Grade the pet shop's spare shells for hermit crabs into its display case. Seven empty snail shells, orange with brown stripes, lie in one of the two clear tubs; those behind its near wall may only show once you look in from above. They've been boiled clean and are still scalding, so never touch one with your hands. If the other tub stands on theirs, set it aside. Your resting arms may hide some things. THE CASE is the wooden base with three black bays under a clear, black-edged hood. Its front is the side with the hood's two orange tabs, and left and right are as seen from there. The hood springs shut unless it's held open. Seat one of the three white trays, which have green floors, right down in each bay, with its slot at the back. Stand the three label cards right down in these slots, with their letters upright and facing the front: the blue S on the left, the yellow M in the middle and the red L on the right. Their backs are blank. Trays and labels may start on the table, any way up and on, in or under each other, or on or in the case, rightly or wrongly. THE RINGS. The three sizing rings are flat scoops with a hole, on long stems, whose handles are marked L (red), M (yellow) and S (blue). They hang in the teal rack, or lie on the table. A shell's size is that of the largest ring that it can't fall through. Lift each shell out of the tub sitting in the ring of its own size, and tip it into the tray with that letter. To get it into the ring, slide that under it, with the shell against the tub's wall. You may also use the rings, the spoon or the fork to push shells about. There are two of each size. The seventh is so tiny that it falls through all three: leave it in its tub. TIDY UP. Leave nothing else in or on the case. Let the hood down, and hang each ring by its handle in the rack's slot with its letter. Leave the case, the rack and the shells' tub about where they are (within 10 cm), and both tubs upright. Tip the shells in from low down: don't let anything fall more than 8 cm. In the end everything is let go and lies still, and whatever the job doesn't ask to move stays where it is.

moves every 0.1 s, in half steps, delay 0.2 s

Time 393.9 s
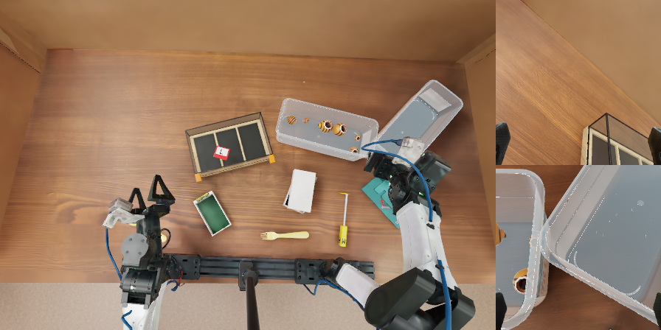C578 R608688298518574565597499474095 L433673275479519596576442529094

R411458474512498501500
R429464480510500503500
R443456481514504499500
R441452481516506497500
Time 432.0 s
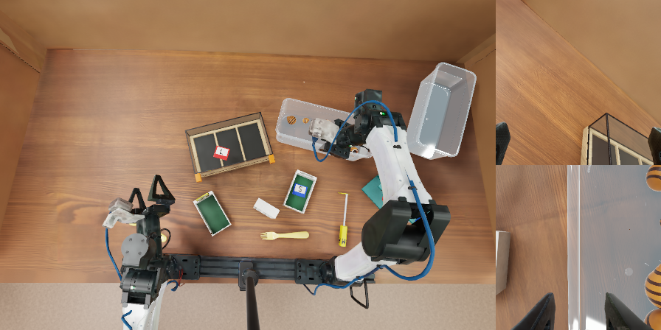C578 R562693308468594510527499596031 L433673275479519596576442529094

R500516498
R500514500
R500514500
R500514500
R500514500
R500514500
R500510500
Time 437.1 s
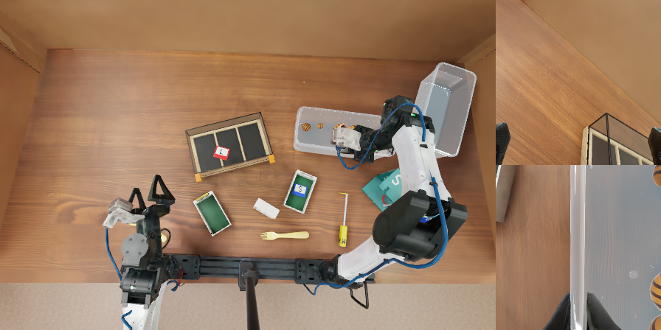C578 R579696304466594505513499599008 L433673275479519596576442529094

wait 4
R500500498498502500537
R500500498498502500537
R500496504500500500524
R499492512
R499492512506498500500
R499492514506498500500
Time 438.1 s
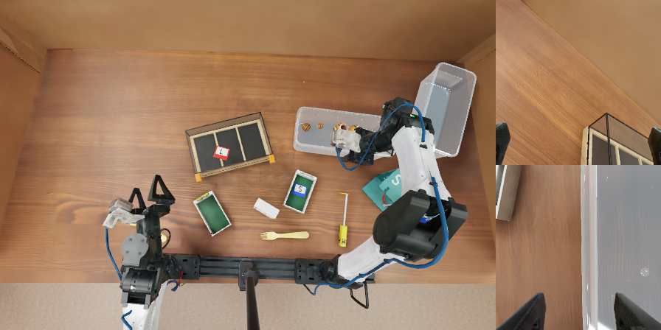C578 R579697301467594502515503599044 L433673275479519596576442529094

R499482512506498500500
R499472512506498500500
R499446510
R499422510
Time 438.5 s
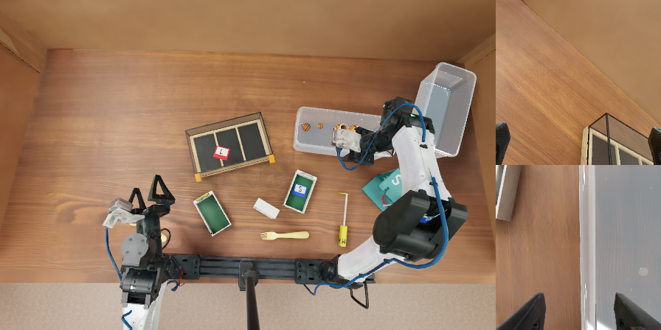C578 R579696302467594503515503599044 L433673275479519596576442529094

R497410510508498498500
R492410506508500496500
R473446485507502486500
R454476470507506476500
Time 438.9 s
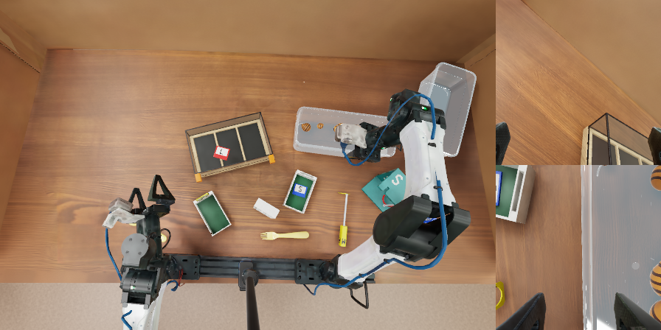C578 R579687302466594500515505599044 L433673275479519596576442529094

R446496457503506474500
R447514449497510472508
R453526446494514470508
R449532443494514468500
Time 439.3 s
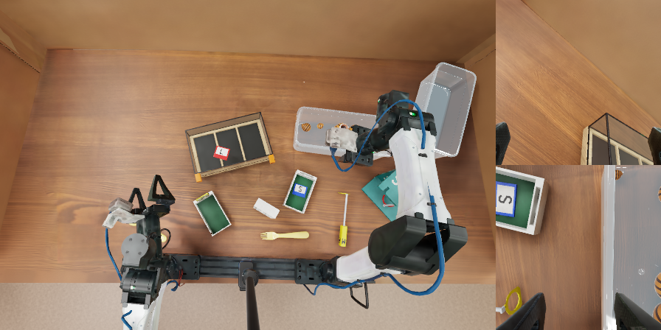C578 R572684297475597502516503599045 L433673275479519596576442529094

R466518460497512474500
R468516460499514474500
R466522458501514472500
R453528446498514470500
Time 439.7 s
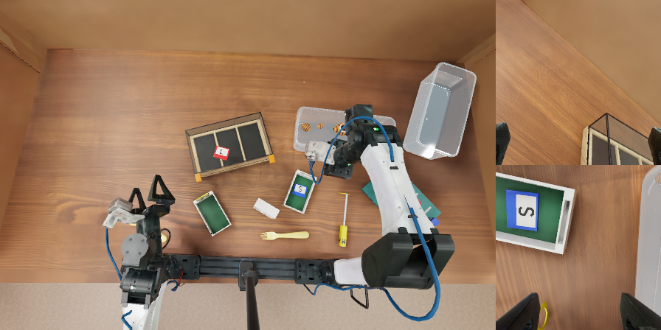C578 R563690289490599497521505598051 L433673275479519596576442529094

R468518462501512476500
R472516465503514476507
R472516467505514476507
R468518466505512476500
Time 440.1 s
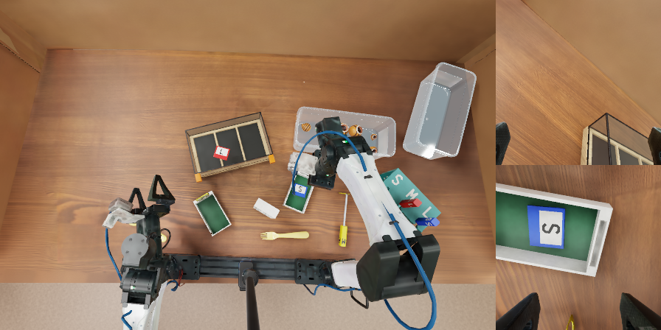C578 R556695282501600493524506597053 L433673275479519596576442529094

R475516471505512480500
R481512477505510482500
R489506485505508488500
R495510490506506492500
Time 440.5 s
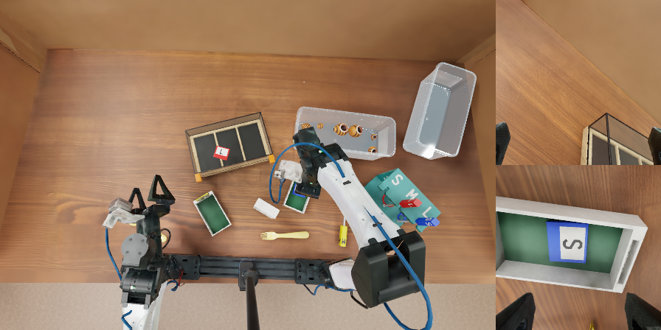C578 R550698277511599492528505596057 L433673275479519596576442529094

R500516494504504494500
R498518492504502494500
R498520492
R497522490
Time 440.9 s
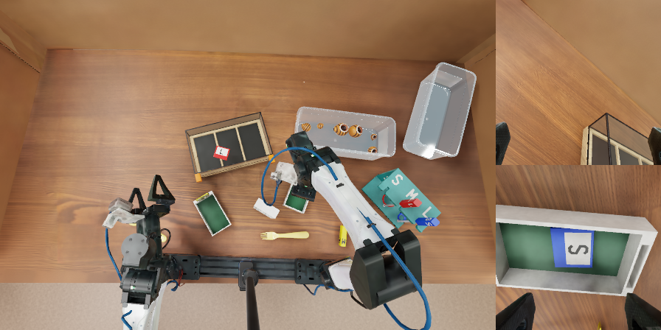C578 R549700276514599493531502595057 L433673275479519596576442529094

R497524490
R497522490
R499516490
R500512492
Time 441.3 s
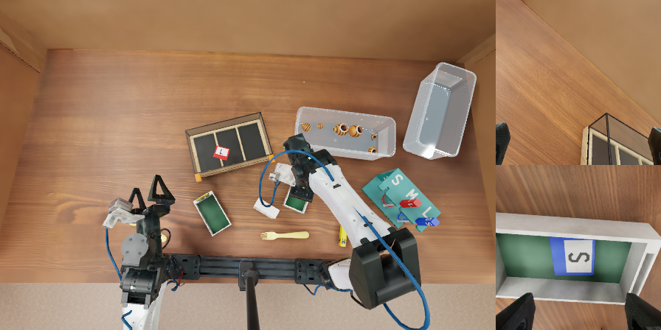C578 R548702275515599494532501595057 L433673275479519596576442529094

R500508494
R500508494
R500508494
R500508494
R500506496
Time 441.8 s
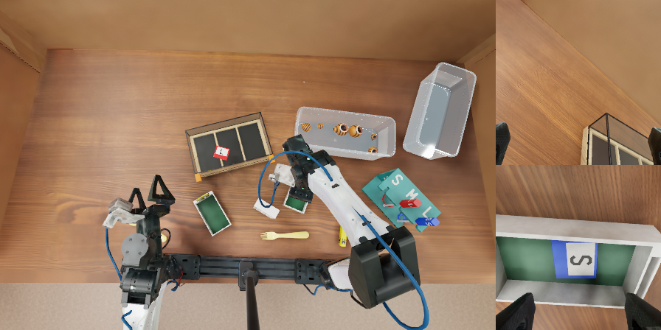C578 R548703275515599494532501595057 L433673275479519596576442529094

R502504498
hold
hold
hold
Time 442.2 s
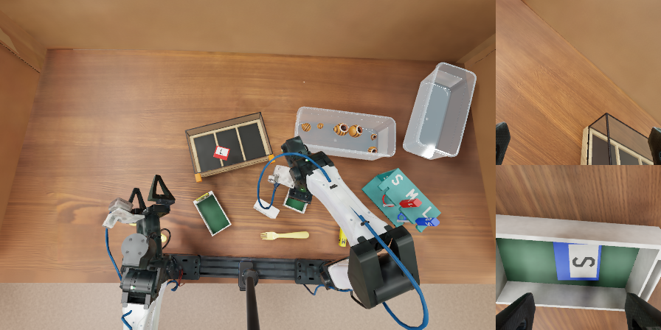C578 R548704274516598494531501595057 L433673275479519596576442529094

hold
R500506498
R500512498
R500524494
R500532492
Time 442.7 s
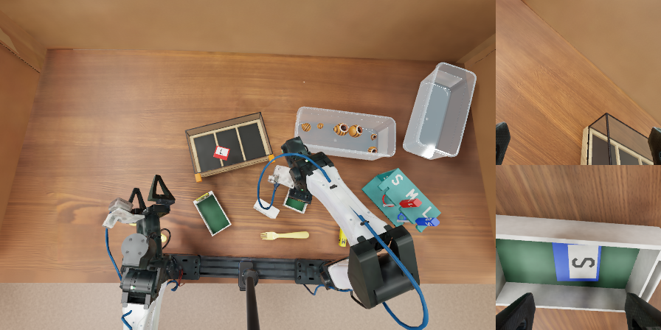C578 R548705274517598494531500595057 L433673275479519596576442529094

R500526492
R500522494
R500520498502500498500
R500520496
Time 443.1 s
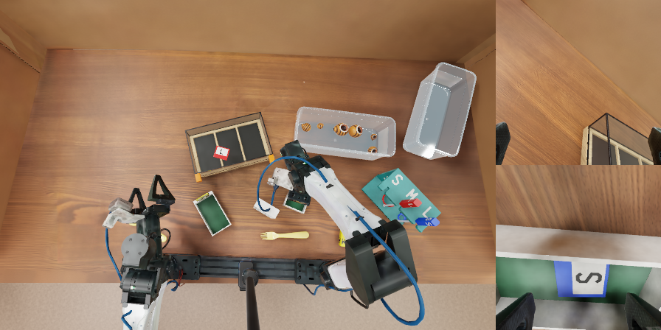C578 R548710274517598494531500595057 L433673275479519596576442529094

R502518496
R500516500
R500516502
R498516504
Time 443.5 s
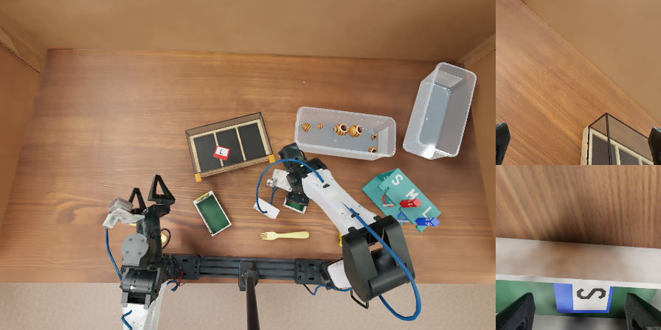C578 R548713273517598495531499595057 L433673275479519596576442529094

R498510502
R500506502
R500506502
R500506502
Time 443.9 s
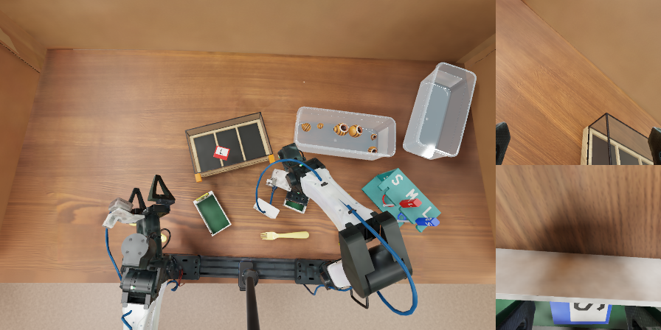C578 R548714274518598495531499595057 L433673275479519596576442529094

R500506502
R500506502
R500506502
R500506502
R500506500
R500506502
R500506502
R500506502
R500506500
R500506502
R500506502498500500469
R500506502498502500469
R500506502500502500484
R500506502500502500490
R500506502500500500490
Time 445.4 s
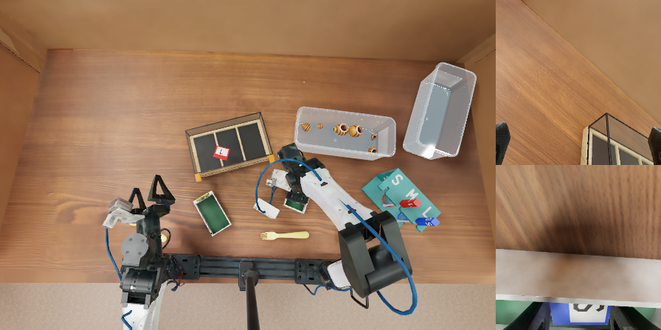C578 R548714274517598495531500595037 L433673275479519596576442529094

R500506502500500500490
R500506502
R500506502
R500506502
R500506502
R500506502
R500506502
R500506502
R500506502
R500506502
R500506502
R500506502
R500506502
R500506502
R497488514502502502490
R491470524506502504490
R493440520506502502490
R495410514
R502406504506512504490
R502406504510520505490
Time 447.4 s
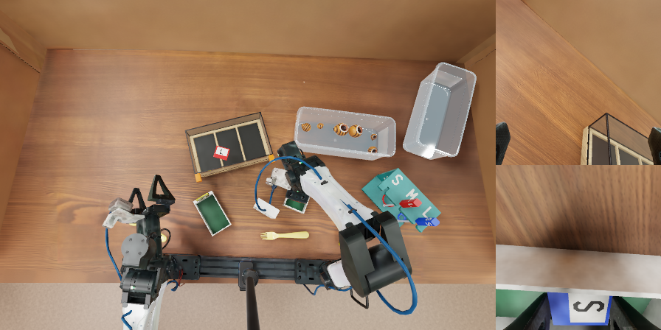C578 R548710273519598491531502595037 L433673275479519596576442529094

R510430494510536505490
R513448485508546504490
R517456479508554504490
R519460475508558506490
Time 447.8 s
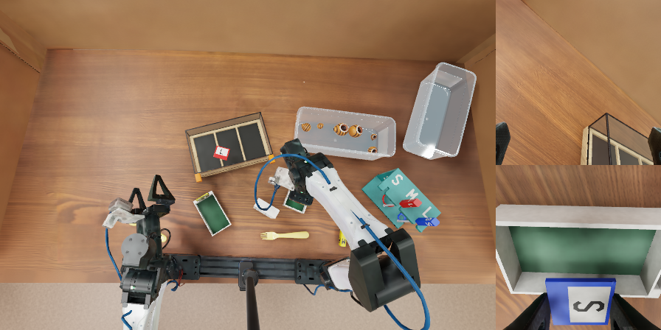C578 R550701270519598490542501591037 L433673275479519596576442529094

R519462471508562506490
R520466465504562506490
R520474463504562506490
R518482463504562506490
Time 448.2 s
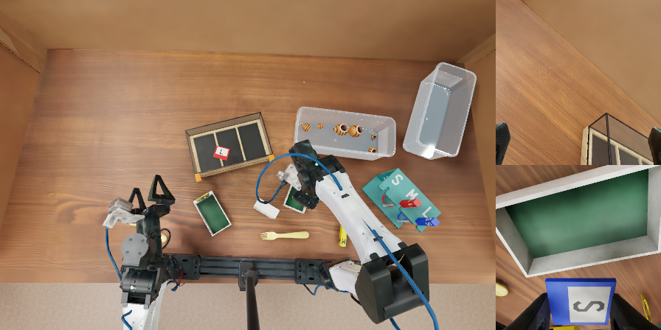C578 R552698267517598488563499578037 L433673275479519596576442529094

R518490461502562506490
R518498461502562504490
R518506461502560504490
R516510463504560504490
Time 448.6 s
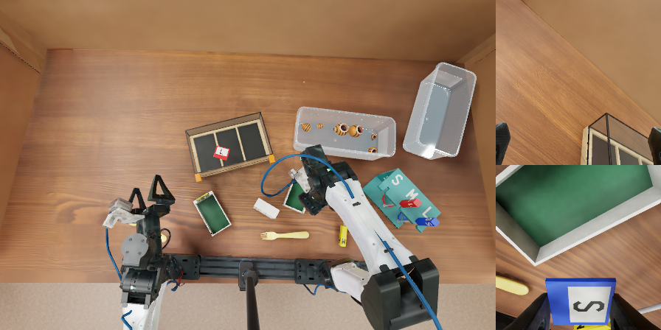C578 R557698261513598483585498553037 L433673275479519596576442529094

R516512467506560506490
R514512469506562506490
R515516473506558506490
R511520475504554504490
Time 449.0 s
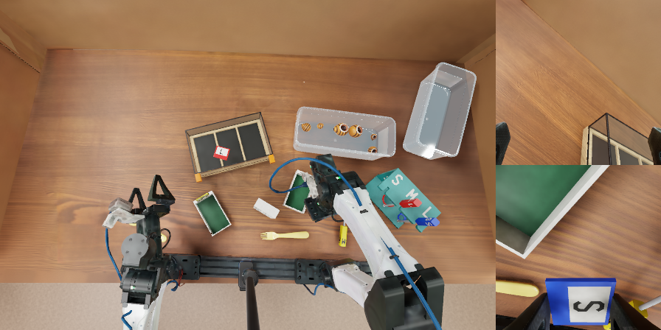C578 R560702255509598480595498530037 L433673275479519596576442529094

R507526484504540504490
R501528490504528504490
R500526494504518506490
R500520494502512504490
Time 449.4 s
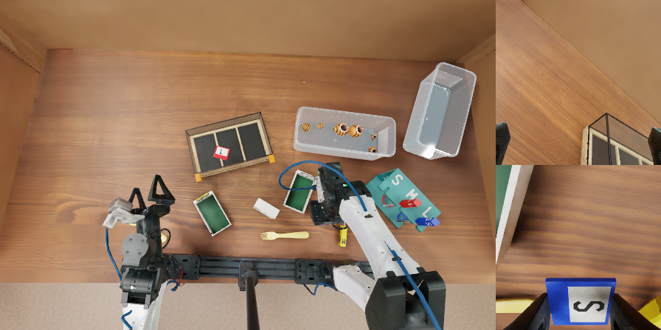C578 R562707251504598480600497507037 L433673275479519596576442529094

R498518496500508504490
R498514498500506504490
R498514498500506504490
R498512496500504504490
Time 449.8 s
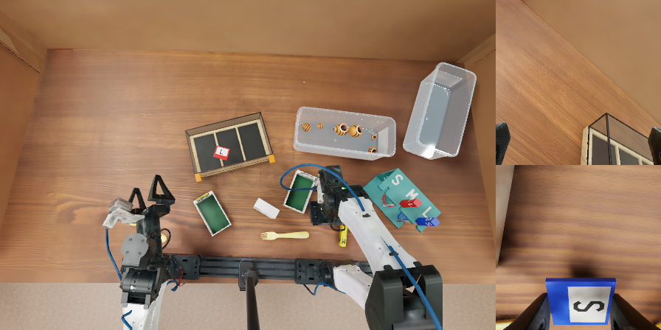C578 R562712251503598481600497502037 L433673275479519596576442529094

R498512498500504504490
R498510498
R498504498
hold
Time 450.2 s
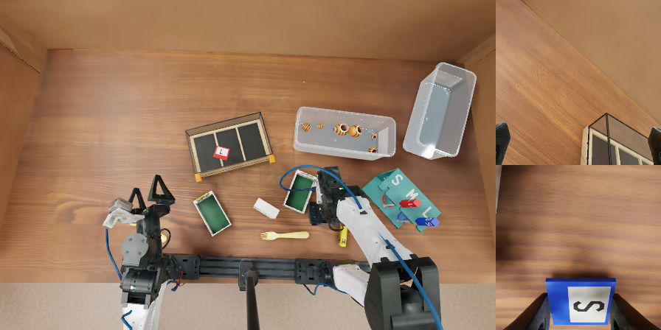C578 R562715251503598481600497502037 L433673275479519596576442529094

hold
hold
R498498498500504504524
R498498498500504504524
R496500498500504504516
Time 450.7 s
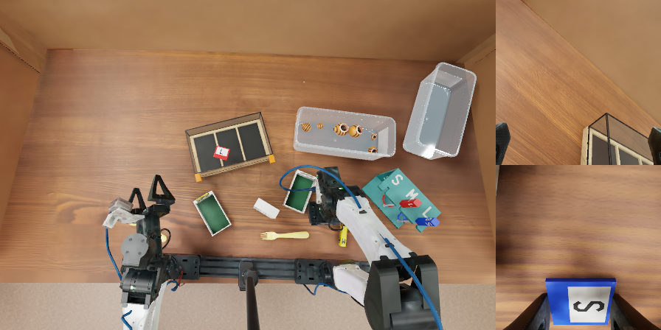C578 R562715251503598481600497502040 L433673275479519596576442529094

R500500500500500500500
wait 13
R499482512504500500500
R497464524508500502500
R497442528508504502500
R497424528510508503500
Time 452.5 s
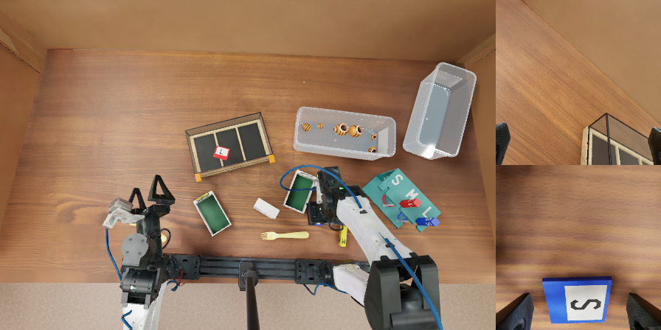C578 R563715251504598480600496501060 L433673275479519596576442529094

R499430524508524506500
R499444516506536508500
R499456510503548510500
R496458506501552512500
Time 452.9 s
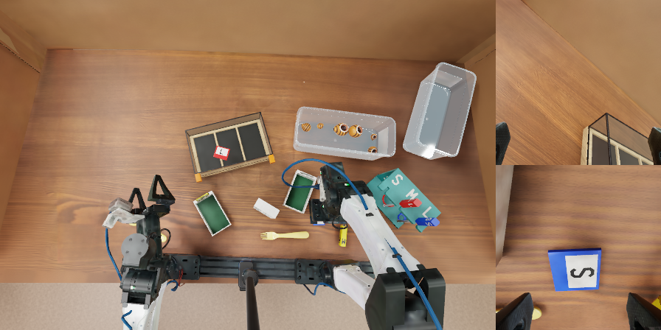C578 R563707251503598478600496497060 L433673275479519596576442529094

R495458510503556512500
R495458510503556512500
R495456512503558512505
R495454516503558512505
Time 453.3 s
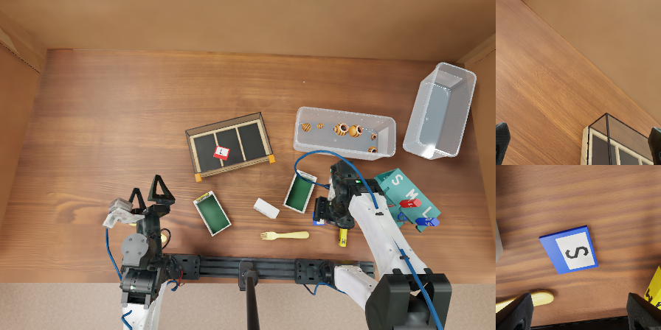C578 R564704249495596473596498472060 L433673275479519596576442529094

R495456518505558512500
R495456520505556510500
R495460518505556510500
R495466518505558510500
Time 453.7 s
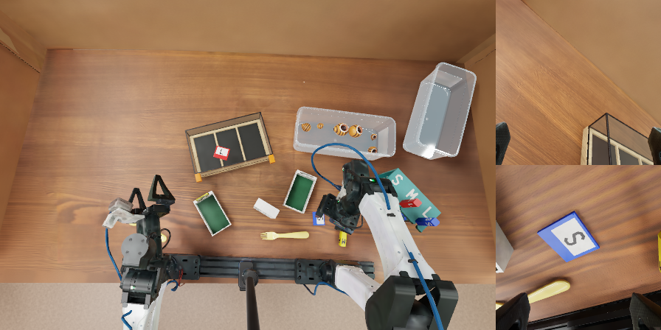C578 R564700249482594473582499443064 L433673275479519596576442529094

R497474516505558510500
R497480514503558512500
R497486512501558512500
R495492510501558512500
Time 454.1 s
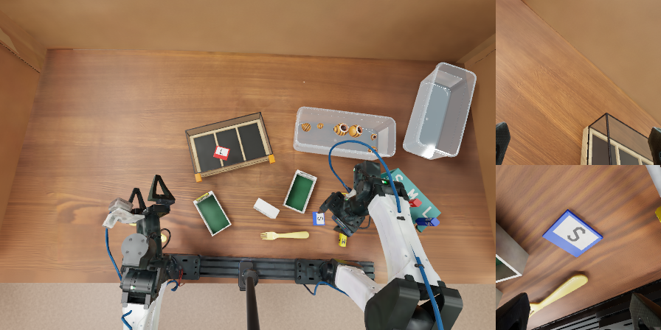C578 R564698250472593478563500423064 L433673275479519596576442529094

R494496504499556512500
R494498504499556510500
R494498506499556510500
R494498506499558510500
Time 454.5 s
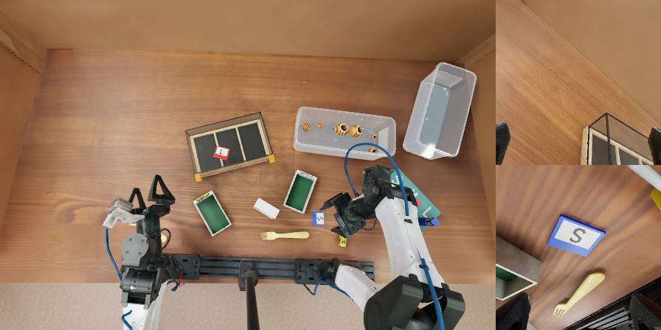C578 R564700250463591483540500408064 L433673275479519596576442529094

R496498506499558512500
R496498506499558512500
R496500506501542510500
R494502506502526506500
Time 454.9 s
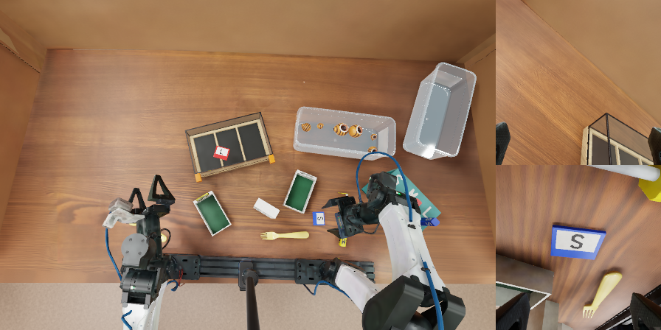C578 R564702250457590491516498401064 L433673275479519596576442529094

R496504506504516504500
R496504504504512504500
R498506502502510504500
R498506502502508504500
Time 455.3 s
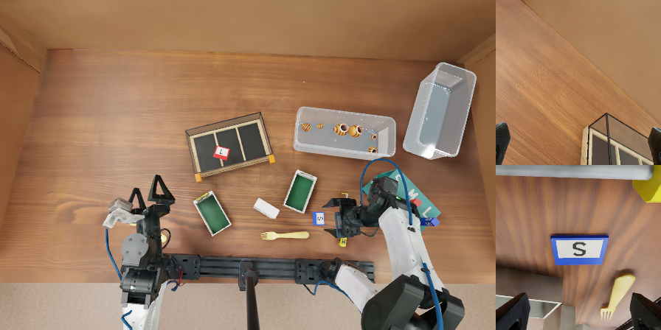C578 R564704251455589496504497400064 L433673275479519596576442529094

R498502502502506504500
R498496502502506504500
R498494504504504504500
R498494504504504504500
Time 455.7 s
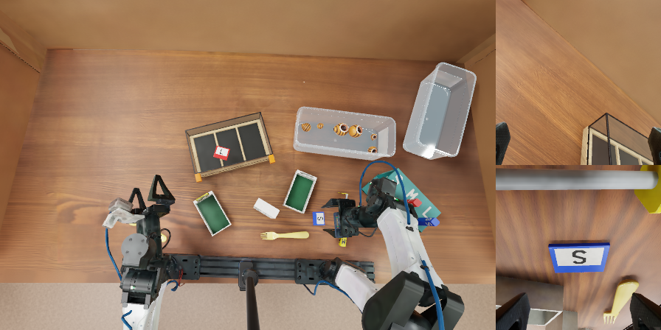C578 R564706251454589496502497400064 L433673275479519596576442529094

R498494502504504504500
R498492502502504504500
R498492502
R500494504
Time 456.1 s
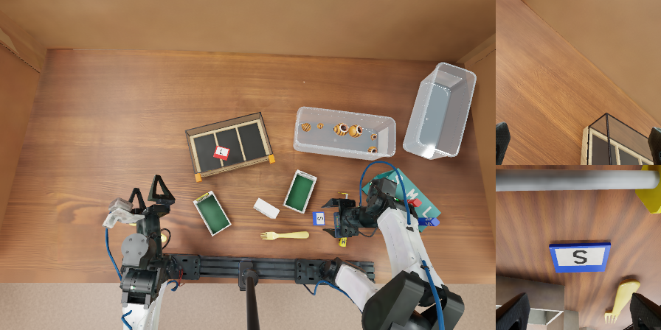C578 R564706251454589497501497400064 L433673275479519596576442529094

R502494504
R502496504
R502496502
hold
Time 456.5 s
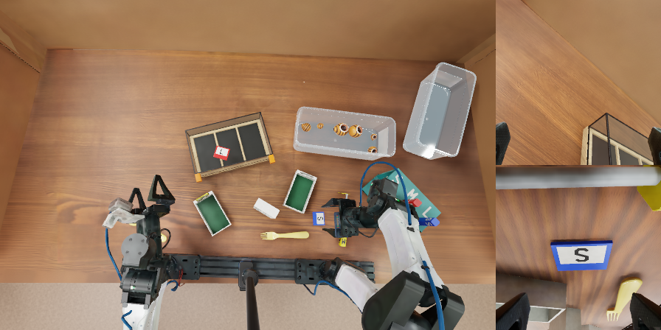C578 R564706251453588498500498400064 L433673275479519596576442529094

hold
hold
hold
R500504500
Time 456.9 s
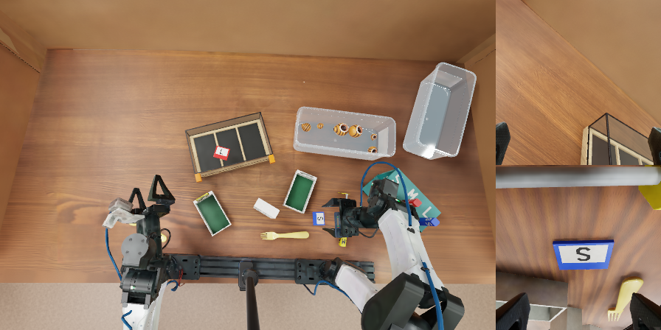C578 R564705251453588499499498400064 L433673275479519596576442529094

R502510498
R502524494502496498500
R501536488
R499534482
R499532482496496498500
R499532486496496498500
R499532486494496498500
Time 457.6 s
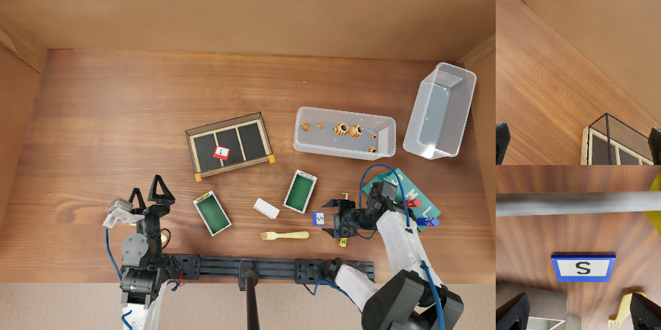C578 R564708251454589501500501400064 L433673275479519596576442529094

R497530486494496500500
R499528488494496498500
R502528492494496498500
R502528492494498498500
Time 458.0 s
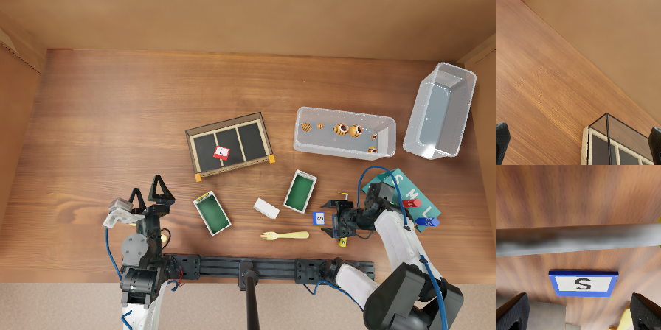C578 R564712251454589501500502400064 L433673275479519596576442529094

R499522490494498500500
R497516488494498500500
R499514488494496500500
R499514488
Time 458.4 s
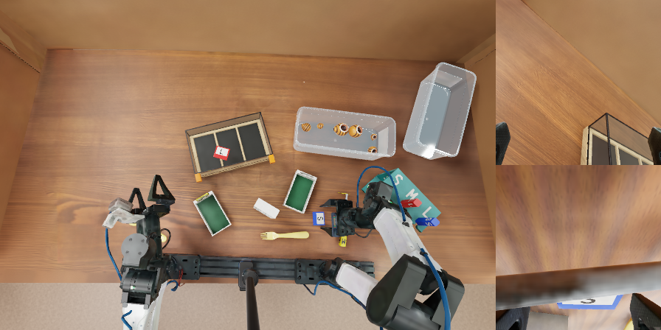C578 R565714252454589501500501400064 L433673275479519596576442529094

R499514490
R499512490
R499510490
R500506492
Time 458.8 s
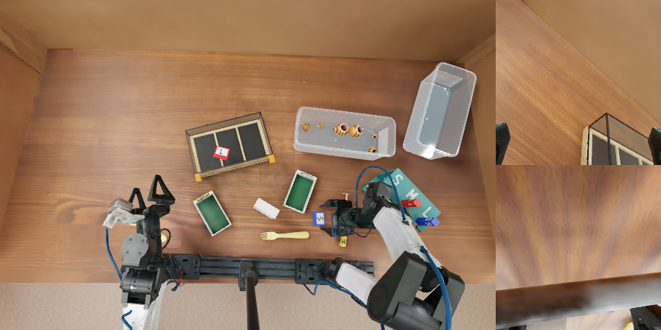C578 R565715251453588500501500400064 L433673275479519596576442529094

R500506494
R500506494
R500506494
R500506494
R500506494
R500506494
R500506494
R500506494
R500506494
R500506494498500498468
R500506494498500498468
R502504496500500498484
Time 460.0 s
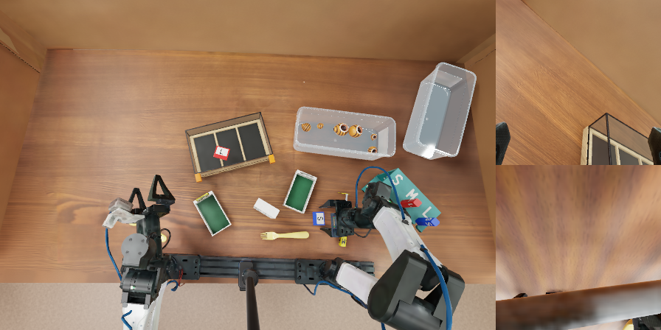C578 R564715251453588499501500400057 L433673275479519596576442529094

R502504496500498498491
R502504496500498498491
R502504498500498498491
R502504498
R502504496
R502504496
R502504496
R502504496
R502504496
R502504498
R502504498
R502504498
R502504498
R502504496
R502504496
R502504498
R506490508502498496490
R513474519506498494490
R513444517506498494490
R509414516508500494490
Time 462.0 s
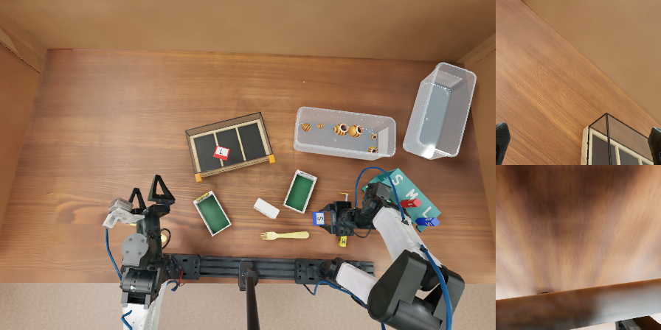C578 R564714251453588498501499400042 L433673275479519596576442529094

R505410522513494487490
R501416526517490481490
R498432530521484473490
R494442532522482467490
